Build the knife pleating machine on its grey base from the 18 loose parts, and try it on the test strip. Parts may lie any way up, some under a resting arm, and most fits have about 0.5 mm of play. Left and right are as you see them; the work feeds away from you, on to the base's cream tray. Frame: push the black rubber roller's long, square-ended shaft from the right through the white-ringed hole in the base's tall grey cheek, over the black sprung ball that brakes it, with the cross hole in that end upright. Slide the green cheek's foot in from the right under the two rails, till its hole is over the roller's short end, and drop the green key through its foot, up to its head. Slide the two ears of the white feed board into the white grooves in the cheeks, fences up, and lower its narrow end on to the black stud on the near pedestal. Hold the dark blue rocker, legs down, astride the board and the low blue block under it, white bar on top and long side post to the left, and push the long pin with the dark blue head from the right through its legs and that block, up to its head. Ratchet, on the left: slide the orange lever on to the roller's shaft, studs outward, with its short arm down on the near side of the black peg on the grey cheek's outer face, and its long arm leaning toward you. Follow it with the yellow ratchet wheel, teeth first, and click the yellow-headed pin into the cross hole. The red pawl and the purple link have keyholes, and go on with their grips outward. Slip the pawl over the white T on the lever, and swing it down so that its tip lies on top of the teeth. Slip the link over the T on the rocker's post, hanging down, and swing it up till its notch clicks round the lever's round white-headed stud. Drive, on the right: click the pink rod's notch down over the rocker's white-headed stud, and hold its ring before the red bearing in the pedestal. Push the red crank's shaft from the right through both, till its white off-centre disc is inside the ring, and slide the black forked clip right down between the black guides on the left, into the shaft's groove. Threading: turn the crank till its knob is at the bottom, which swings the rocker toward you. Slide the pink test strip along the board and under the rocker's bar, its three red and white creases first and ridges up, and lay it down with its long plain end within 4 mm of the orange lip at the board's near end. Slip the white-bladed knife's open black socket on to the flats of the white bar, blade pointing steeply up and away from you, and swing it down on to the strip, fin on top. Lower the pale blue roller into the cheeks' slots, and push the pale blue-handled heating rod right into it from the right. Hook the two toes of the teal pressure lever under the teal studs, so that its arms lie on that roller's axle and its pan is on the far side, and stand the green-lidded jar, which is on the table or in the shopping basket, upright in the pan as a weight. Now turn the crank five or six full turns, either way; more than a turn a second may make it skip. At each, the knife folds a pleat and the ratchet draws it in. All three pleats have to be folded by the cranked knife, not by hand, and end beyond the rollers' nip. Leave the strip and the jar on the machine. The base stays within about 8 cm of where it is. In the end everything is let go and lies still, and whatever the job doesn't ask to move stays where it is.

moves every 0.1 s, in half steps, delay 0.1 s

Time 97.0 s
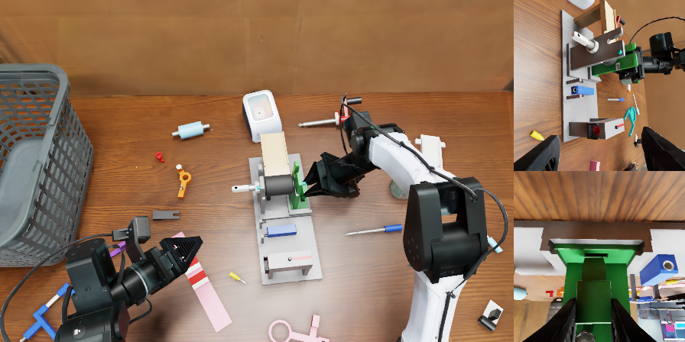C560 R524700351434574492510499401026 L464666307563544564554416505060

R502512502498500494490
R502508502
R502504504
R504502504
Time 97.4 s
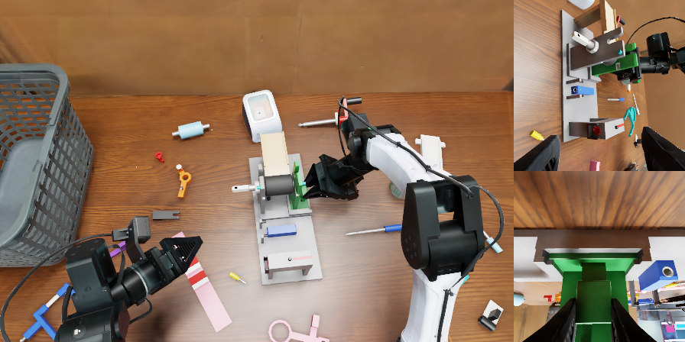C560 R524701351434575491510498401026 L464666307563544564554416505060

R504502504
R502502504
R504502504
R504502504
R502500504
R502498504
R502498504
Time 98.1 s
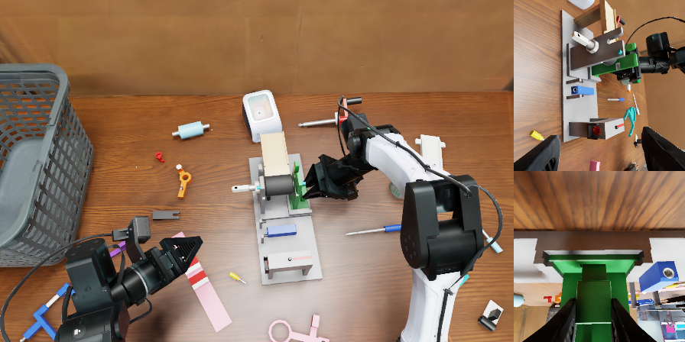C560 R524702351435575491511497401026 L464666307563544564554416505060

R502496504
R502496504
R502496504
R502496504
R502496504
R502496504
R502496502
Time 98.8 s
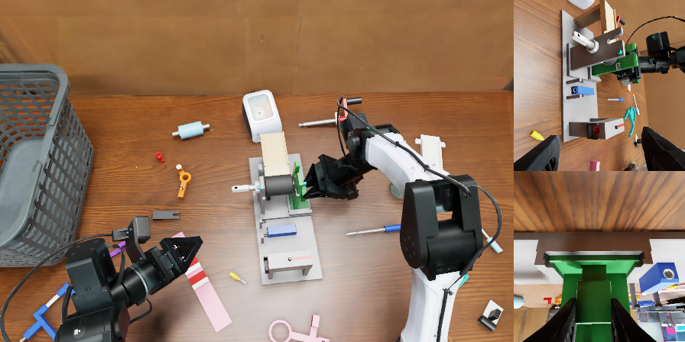C560 R524702351436576491511497401026 L464666307563544564554416505060

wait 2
R500506500
R500512500
R500516498
R500522498
R500528496
R500534496
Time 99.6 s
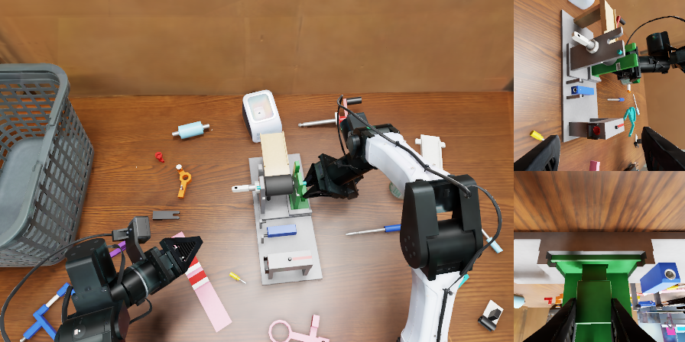C560 R524702352435576491511498401025 L464666307563544564554416505060

R500534496
R500530496
R502524496
R502522496
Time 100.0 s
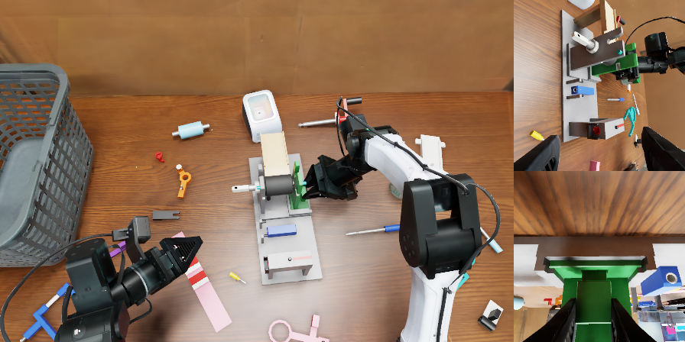C560 R524703351435576491510497401025 L464666307563544564554416505060

R502522496
R502522496
R502518496
R502514496
R502506496
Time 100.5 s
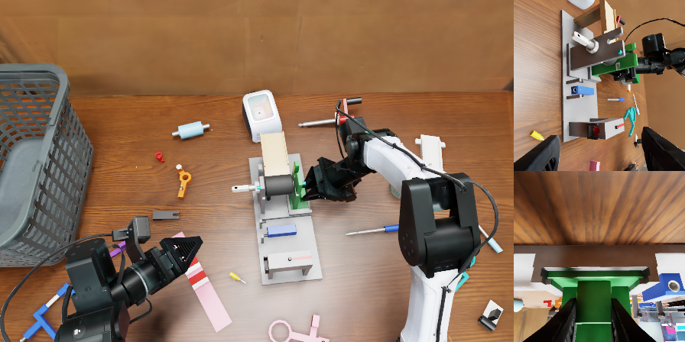C560 R524705351435575491510498401025 L464666307563544564554416505060

R502506496
R504502500500500498514
R504500502500502500509
R504498498498502502505
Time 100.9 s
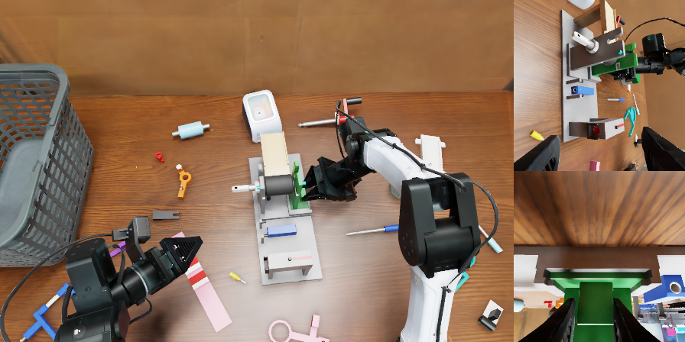C560 R524706352436576493510499401036 L464666307563544564554416505060

R500494494
R496492492496500504500
R496492492496500504500
R496492492496500504500
R496492492
R496492492
R496494494
R498494496
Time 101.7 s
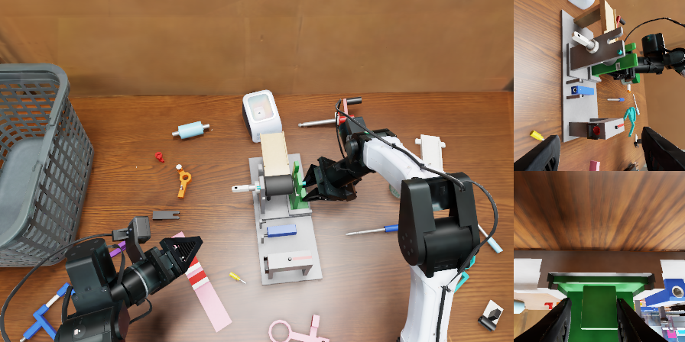C560 R524706352435576492510499401035 L464666307563544564554416505060

R498496496
hold
hold
hold
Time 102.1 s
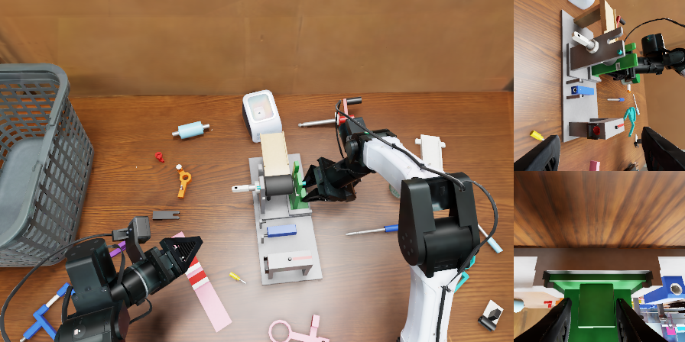C560 R524706352435575492510498401035 L464666307563544564554416505060

hold
hold
R514480501500500500537
R526464501500500500537
R537448512504500500519
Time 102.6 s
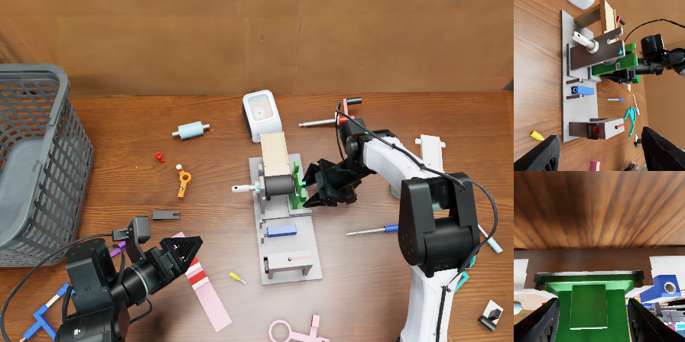C560 R525706348435575487510491401070 L464666307563544564554416505060

R542434530514498501500
R547430554534490498500
R554432569546480492500
R543444560544480492500
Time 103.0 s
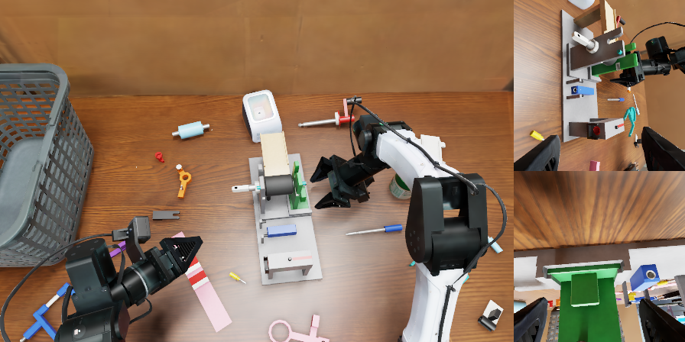C560 R532699352435576489510494401071 L464666307563544564554416505060

R549448559545476486500
R557454555545474482500
R551458553541478484500
R559462553541476482500
